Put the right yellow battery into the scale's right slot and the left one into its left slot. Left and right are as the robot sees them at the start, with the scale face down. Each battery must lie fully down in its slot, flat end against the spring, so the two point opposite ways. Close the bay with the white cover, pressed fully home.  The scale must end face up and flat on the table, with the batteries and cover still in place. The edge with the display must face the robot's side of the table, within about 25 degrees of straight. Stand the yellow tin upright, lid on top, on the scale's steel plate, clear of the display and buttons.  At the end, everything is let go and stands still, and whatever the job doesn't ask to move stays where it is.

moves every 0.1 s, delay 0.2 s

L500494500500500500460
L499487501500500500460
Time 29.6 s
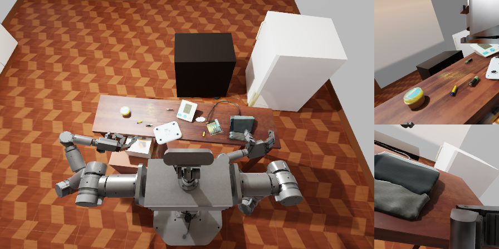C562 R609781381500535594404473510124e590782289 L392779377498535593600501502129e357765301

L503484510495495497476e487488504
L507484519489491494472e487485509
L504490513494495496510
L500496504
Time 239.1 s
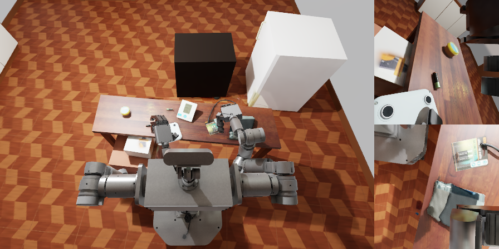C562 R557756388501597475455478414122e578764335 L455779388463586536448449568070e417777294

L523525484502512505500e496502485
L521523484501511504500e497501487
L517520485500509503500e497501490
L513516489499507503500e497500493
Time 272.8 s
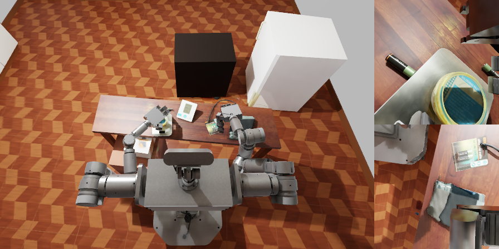C562 R557756388501597475455478414123e578764335 L452791413489599508524494597090e417778301

L480458485
L471463477
L479479484
L489492493
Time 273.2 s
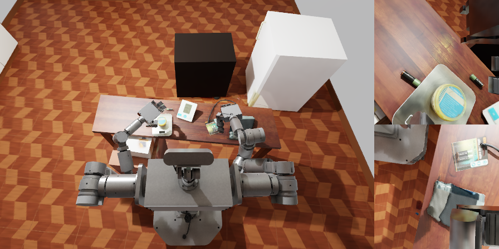C562 R557756388501597475455478414123e578764335 L444773406489599509524494597090e415778304

L493496494
L494496495
L494497496
L495498496
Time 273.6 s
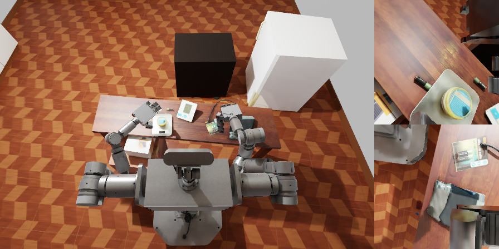C562 R557756388501597475455478414123e578764335 L440770404489599509524494597090e411779304

L496497496
L496497496
L496498497
L497498498
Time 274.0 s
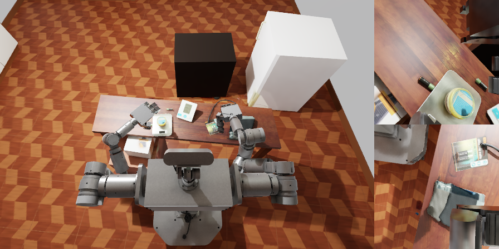C562 R557756388501597475455478414123e578764335 L438769402489599509524494597090e409779304

L497498498
L498498498
L498499498
L498499498
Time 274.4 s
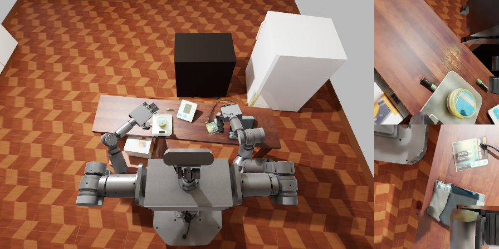C562 R557756388501597475455478414123e578764335 L437768401489599509524494597090e408780304

L498499498
L498499498
L498499498
L498499499
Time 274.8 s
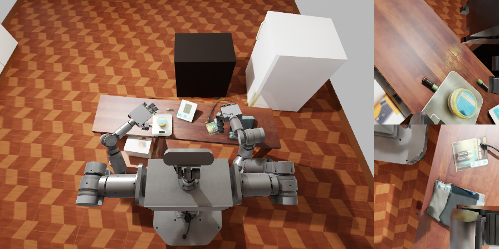C562 R557756388501597475455478414123e578764335 L436768400489599509524494597090e408780304

L498499499
L499498498
L499498499
L498499499
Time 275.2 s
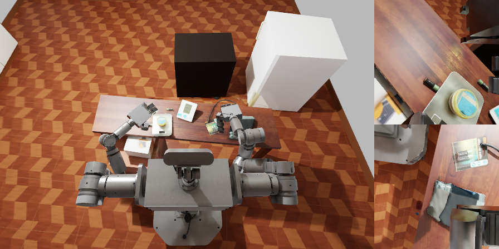C562 R557756388501597475455478414123e578764335 L435767399489599509524494597090e407780304

L498499498
L499499499
L499499499
hold
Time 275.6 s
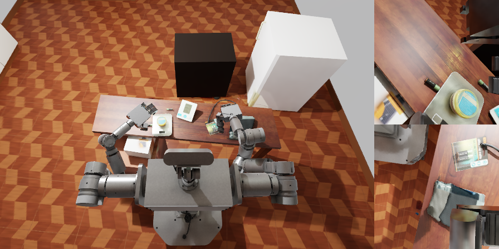C562 R557756388501597475455478414123e578764335 L435767399489599509524494597090e406780304

hold
hold
hold
hold
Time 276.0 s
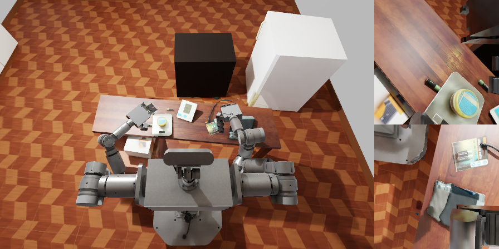C562 R557756388501597475455478414123e578764335 L434767399489599509524494597090e406780304

hold
hold
hold
hold
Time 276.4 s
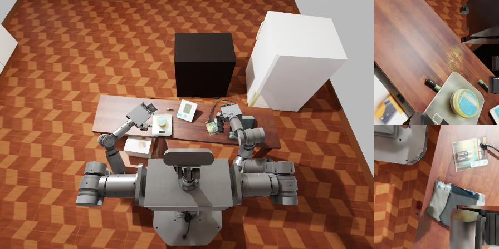C562 R557756388501597475455478414123e578764335 L435767399489599509524494597091e406780304

hold
hold
hold
hold
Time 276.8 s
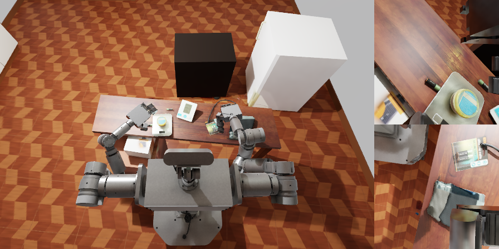C562 R557756388501597475455478414123e578764335 L435767399489599509524494597091e406780304

hold
hold
hold
hold
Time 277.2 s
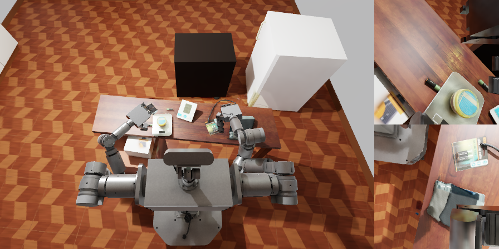C562 R557756388501597475455478414123e578764335 L434767399489599509524494597091e406780304

done
